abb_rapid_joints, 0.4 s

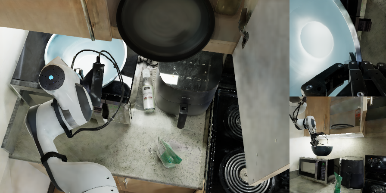R joints 18 8 6 -94 -11 119 -60, 638 247 407, 33 -1 -95, -95 1 -33, 6. Camera 162 -20 1532, 38 3 -92, 9 -100 0
MoveAbsJ [18.1,8.1,6.3,-94.2,-11.1,119.3,-60.3], vmax, fine, tool0;
g_MoveTo 5.6;

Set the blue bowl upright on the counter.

MoveAbsJ [20.9,-1.8,8.7,-103.9,-11.1,118.2,-54.6], vmax, fine, tool0;
g_MoveTo 0.4;
